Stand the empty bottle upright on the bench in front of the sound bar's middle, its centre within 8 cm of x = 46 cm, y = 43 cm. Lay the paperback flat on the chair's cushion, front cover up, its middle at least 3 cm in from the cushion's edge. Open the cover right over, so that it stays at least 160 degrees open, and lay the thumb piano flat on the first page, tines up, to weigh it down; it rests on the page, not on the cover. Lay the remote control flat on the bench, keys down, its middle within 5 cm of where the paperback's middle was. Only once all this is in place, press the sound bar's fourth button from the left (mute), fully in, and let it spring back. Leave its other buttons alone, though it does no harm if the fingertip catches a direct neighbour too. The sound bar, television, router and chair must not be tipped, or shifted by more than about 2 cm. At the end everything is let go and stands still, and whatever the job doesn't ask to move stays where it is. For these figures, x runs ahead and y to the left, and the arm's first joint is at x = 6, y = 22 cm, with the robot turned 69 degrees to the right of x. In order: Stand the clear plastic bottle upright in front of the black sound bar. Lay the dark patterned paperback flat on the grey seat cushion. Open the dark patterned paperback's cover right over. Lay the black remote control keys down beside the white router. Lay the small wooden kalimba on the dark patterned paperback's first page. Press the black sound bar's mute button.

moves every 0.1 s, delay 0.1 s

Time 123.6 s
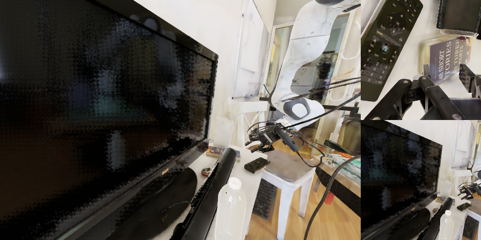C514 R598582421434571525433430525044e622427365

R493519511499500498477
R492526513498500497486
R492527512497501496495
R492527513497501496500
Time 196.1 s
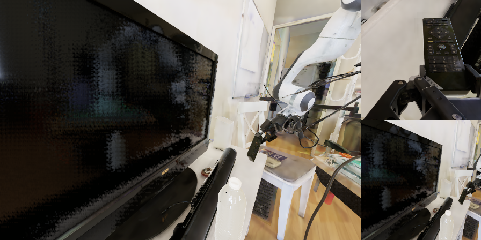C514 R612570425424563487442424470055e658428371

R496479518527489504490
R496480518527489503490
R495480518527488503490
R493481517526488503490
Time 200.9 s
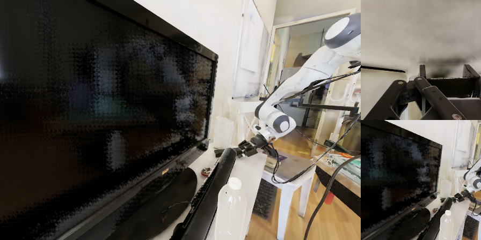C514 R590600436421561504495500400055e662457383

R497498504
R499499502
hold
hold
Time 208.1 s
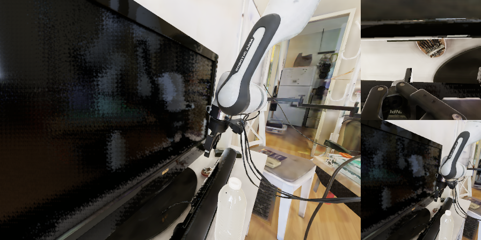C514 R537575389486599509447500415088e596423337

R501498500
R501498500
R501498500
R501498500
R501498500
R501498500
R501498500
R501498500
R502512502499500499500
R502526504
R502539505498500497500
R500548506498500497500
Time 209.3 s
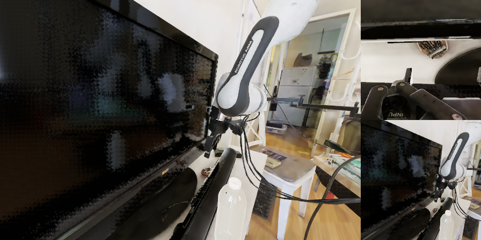C514 R538577390486599509446500416088e595424338

R498540506498499497500
R496538505498499498500
R496534504
R496526503499498499500
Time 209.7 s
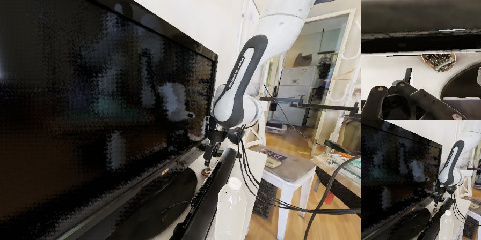C514 R539588391489599508445500416088e591432341

R497525502499498498500
R498523501499498498500
R498522500498498498500e494519508
R499518500e496515507
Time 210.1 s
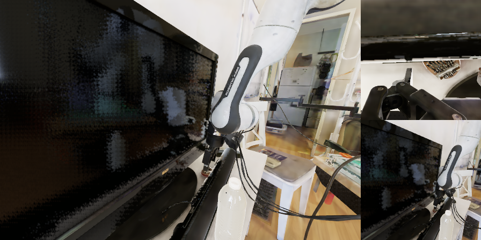C514 R539593391491599507445501416088e589436343

R499517500
R499516499
R500516499498498498500
R500516499498498498500
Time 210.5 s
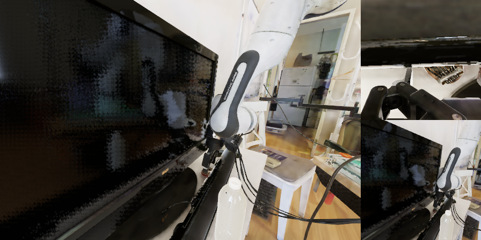C514 R539596391491599506445501416088e588439344

R500517499498498498500
R500514499498498498500
R500512498
R500509498
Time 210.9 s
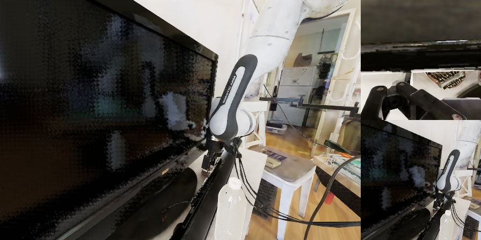C514 R539599391492599506445501416088e587441344

R500507498
R501507498
R501507498
R501506499
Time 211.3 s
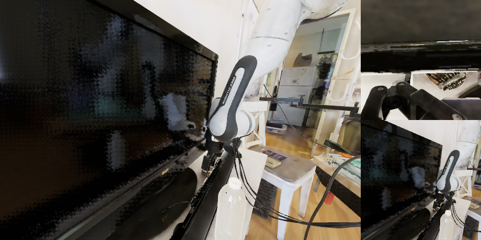C514 R539600391492600506446501416088e587442344

R500504499
R500502499
hold
hold
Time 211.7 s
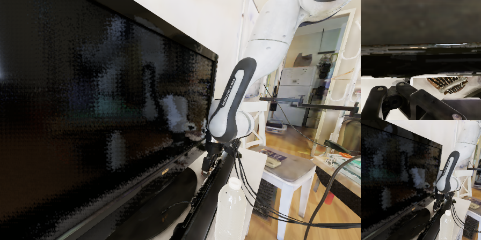C514 R539601391493600505447500415088e587443345

hold
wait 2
R500499500500500500460
R500499500500500500460
R500499500500500500460
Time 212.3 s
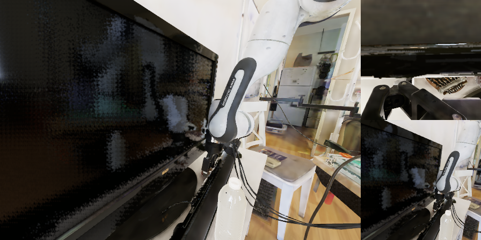C514 R539601391493600504447500415080e587443345

R500499500500500500460
R500499500500500500460
R500499500500500500460
R501499500500500500460
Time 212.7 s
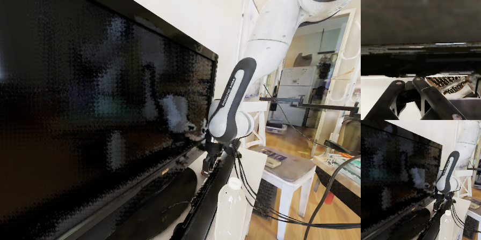C514 R539601391493600504447500415058e587443345

R501499500500500500460
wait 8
R496497503503500504490
R491495506505500507490
R487489509507500511490
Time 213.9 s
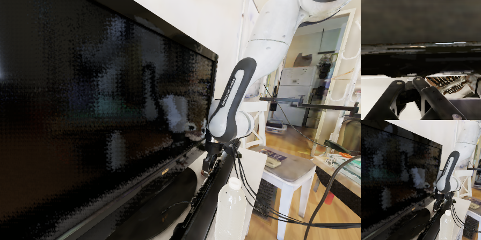C514 R538601392492600505446500416058e587443346

R487484510508499512490
R492473508507499510490
R497461505505499507490
R505446504504500504490
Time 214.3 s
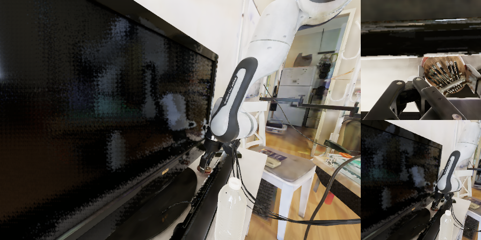C514 R534597394482598511445499416058e590441349

R511434503503501502490
R525429503502502501490
R539429503501504499490
R551447502499505498490
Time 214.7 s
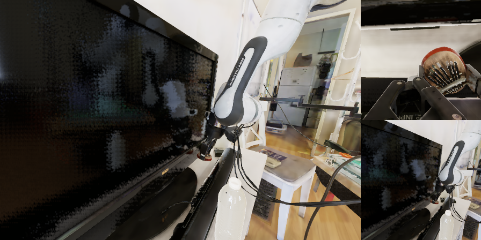C514 R535580398478597514444500417058e596430346

R557464501498505497490
R558479501498504497490
R544489500499502498490
R541493500499501498490
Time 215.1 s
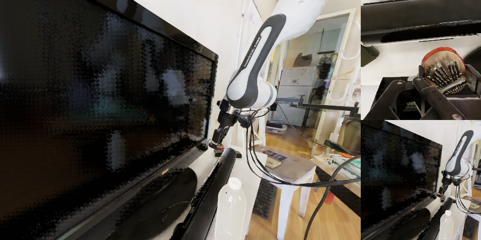C514 R549570400481597514440500420058e605418344

R540495501499501499490
R544495502499501499490
R535494503
R536494505500502499490
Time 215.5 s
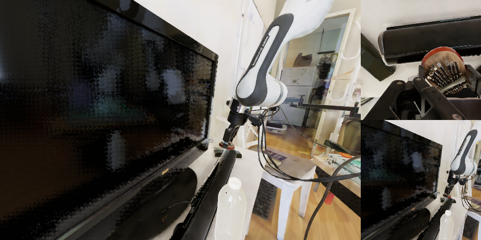C514 R562570400484598512438500422058e611415345

R537494506500502499490
R542494506500503499490
R533495504
R535496507501503500490
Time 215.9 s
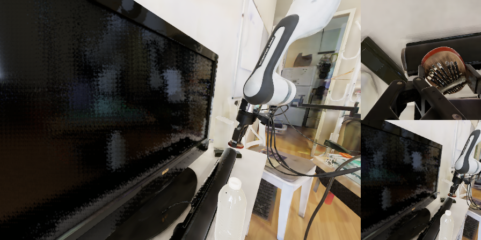C514 R572569402486598511436500423057e615413347

R536498509501504501490
R541500512502505501490
R532499512502504501490
R533501514503506500490
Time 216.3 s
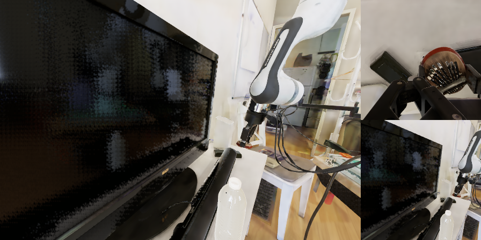C514 R585570405487599510432499427057e622412350

R533503517503507501490
R536505519504509501490
R529505516504506501490
R531508518504507500490
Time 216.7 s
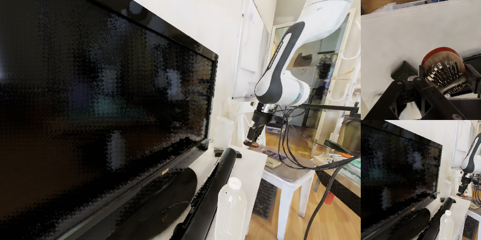C514 R595571409488599512426499432057e627412353

R532511519504508500490
R536514521504510501490
R529512518503507501490
R531513519503508501490
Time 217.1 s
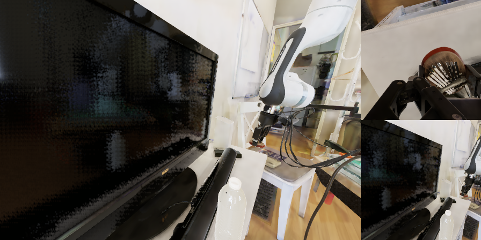C514 R606572413488598514421499439057e633413357

R532513522503508500490
R535514526504510500490
R526513523504507500490
R528514524504508500490
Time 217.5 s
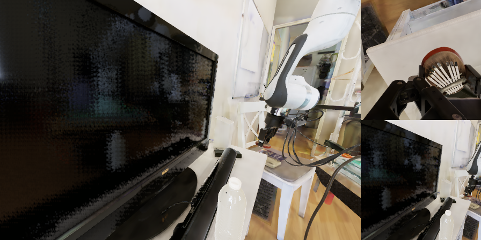C514 R616575417490598515415499447057e638415360

R530515525504508501490
R535516528504510501490
R528514524503507501490
R530515525503507500490
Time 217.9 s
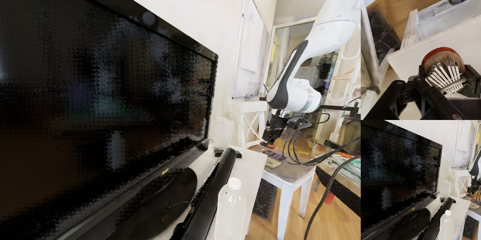C514 R626577422490598517411499455057e644418364

R531516526504508500490
R535518528504509500490
R528516524504507500490
R529519525503508500490
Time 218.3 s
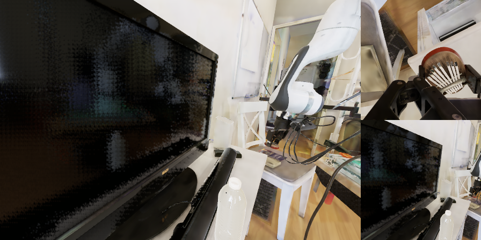C514 R635580426491598519408499462057e649421367

R529522528503508500490
R532525531504509500490
R526522526503507499490
R527526527503508499490
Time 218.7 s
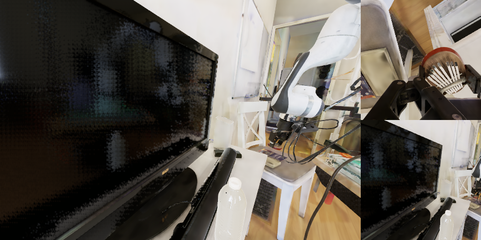C514 R645584432492598520404498471057e655426370

R526530530503509499490
R528534533503510499490
R522530528502508499490
R521534528502508499490
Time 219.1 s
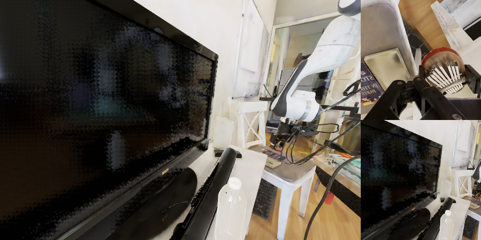C514 R652590439494597522402499478057e658432374

R520537530502509499490
R521541533501510499490
R517534527501508499490
R517536528500508499490
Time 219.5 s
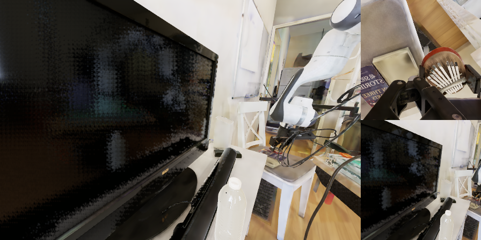C514 R658598445495597523401499486057e659441378

R516538530500509498490
R518541534500509498490
R513534529501507498490e491541512
R513534532500506498490
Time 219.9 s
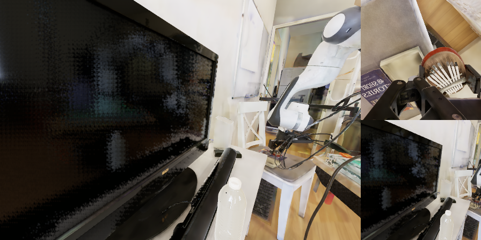C514 R663606452497597523400499493057e659450382

R514533535498505499490
R517534541497505498490
R513527535499503498490
R510526539498502498490
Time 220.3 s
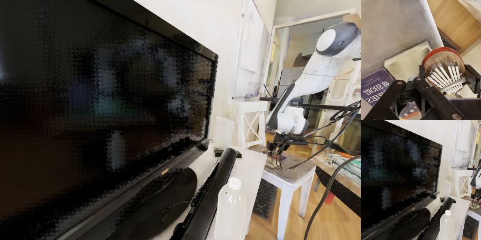C514 R667612460498598520400498499057e657459384

R509526542496501498490
R510525546495500498490
R508522541497500497490
R506524536498500497490
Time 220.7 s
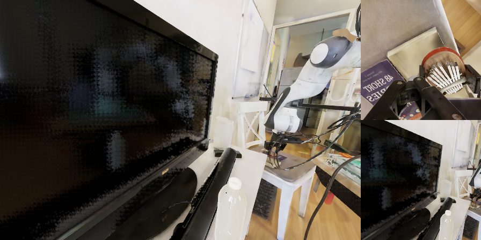C514 R670616470498599515400498501057e655468385

R504527530
R503527526499499498490
R502525524499499498490
R501522521
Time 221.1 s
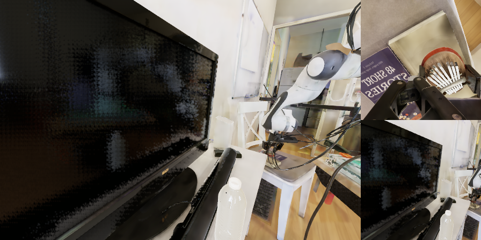C514 R672620477499599513400498502057e655478385

R500520516
R498520511
R498520507
R498520505
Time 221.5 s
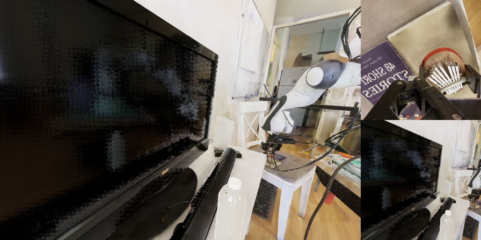C514 R673624480499599512400499502057e655486384

R498519505
R498515504
R498512504
R498509504
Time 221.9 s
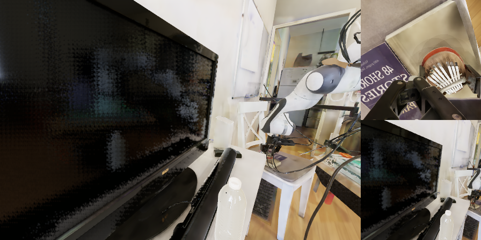C514 R673627481499599512400499502057e656490384

R498507503
R498507502
R498507502
R498507501
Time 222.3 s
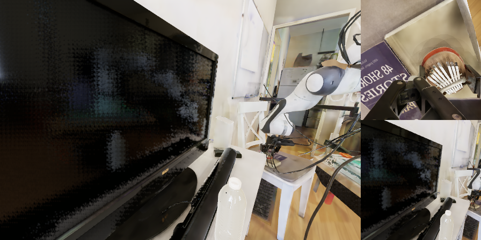C514 R673628481499599512400499502057e656491383

R498505501
R498503501
hold
hold
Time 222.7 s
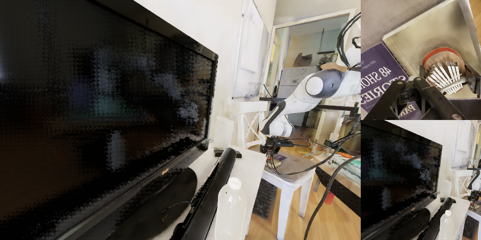C514 R673629482500599513400500501056e655494383

hold
hold
hold
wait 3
R500499499499500500526
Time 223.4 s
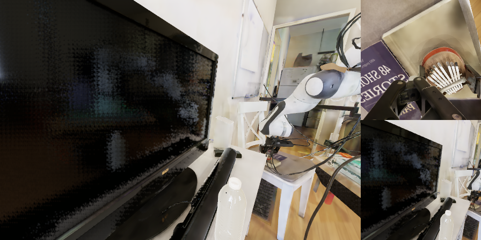C514 R673629482501599513400501501056e655494383

R500499499499500500526
R500499499499500500526
R500499500500500500519
R500499500500500500510
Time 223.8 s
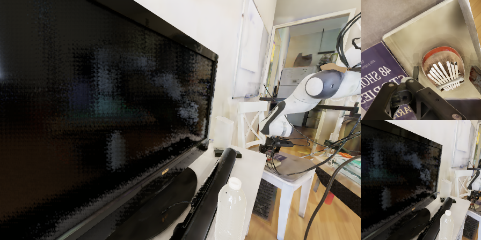C514 R673629482501599512400500501076e655494383

hold
hold
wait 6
R499485497
R497471495
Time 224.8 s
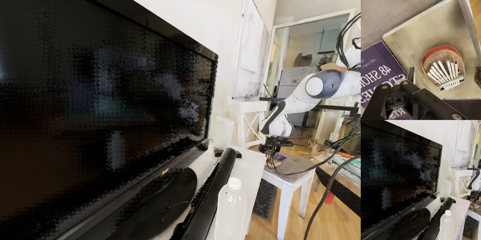C514 R673629482501599512400500501082e655493383

R494466481502499500500
R491466468503498500500
R488473459504497501500
R486480448504496501500
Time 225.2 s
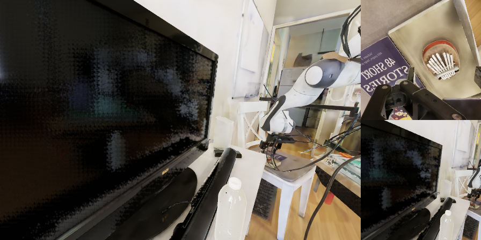C514 R673622481501599514400501501082e654484385

R485484443505496501500
R486486440506496502500
R490487452504497502500
R490481456504496501500
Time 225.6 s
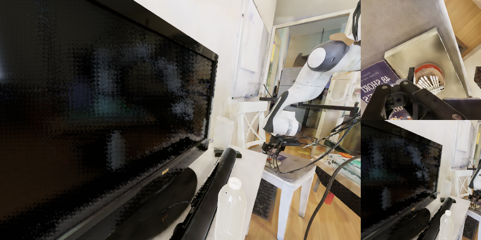C514 R668619467501598519400501498082e654469385

R488474459504494501500
R485469458505493501500
R488474466504494501500
R484462465503492500500
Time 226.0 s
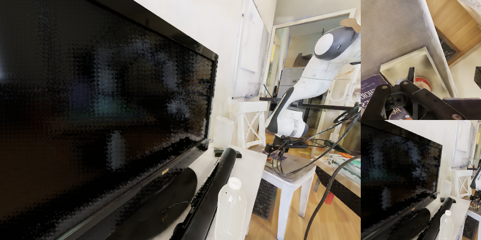C514 R664615456499598522400500494082e657460384

R479451464503489500500
R471440462502486500500
R466434459502484500500
R462435455501484499500
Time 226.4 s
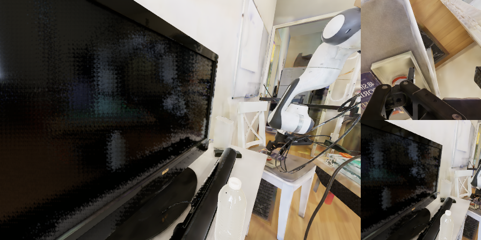C514 R657605447496597523401499485082e658448381

R459440452501484499500
R461452455500486498500
R463463459501487497500
R466471465501488497500
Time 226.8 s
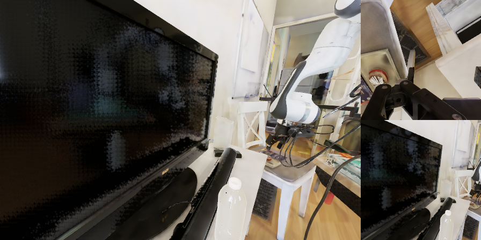C514 R644590435492598520404498471082e655432374

R477479476502492498500
R477483479502493498500
R476484480502493498500
R470484477502493498500
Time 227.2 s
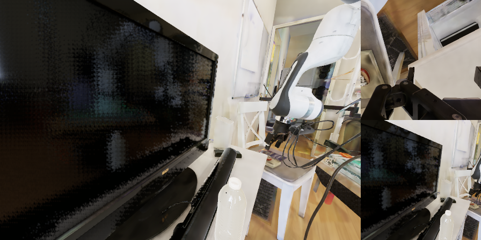C514 R634585425491598517407499462082e649425370

R475486484502495498500
R473485483502495498500
R472485482502495498500
R470484479502495498500
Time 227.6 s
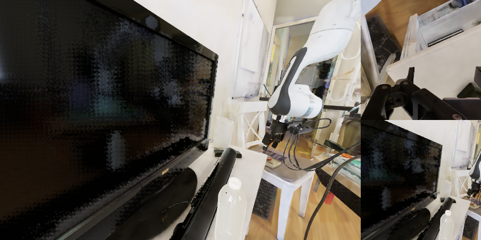C514 R625583418491598515411499455082e643422367

R478486484502496498500
R477485484502496498500
R476485483502496498500
R471485479502495498500
